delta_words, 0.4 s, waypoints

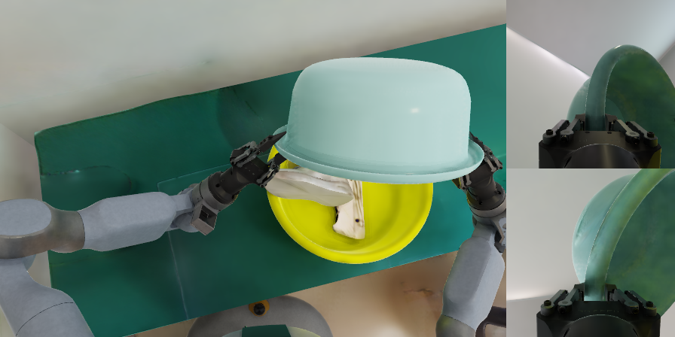R 390 717 284, -55 -74 39, -82 38 -43, 28. L 62 700 275, 67 -68 29, 73 51 -46, 28. Camera 1085, 0 95 30, 100 0 0

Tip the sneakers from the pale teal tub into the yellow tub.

R left 17 up 18 away 12 tipnear 13 ccw 2 tipleft 1 close 28 L left 12 up 25 away 3 tipnear 13 ccw 2 tipleft 1 close 28
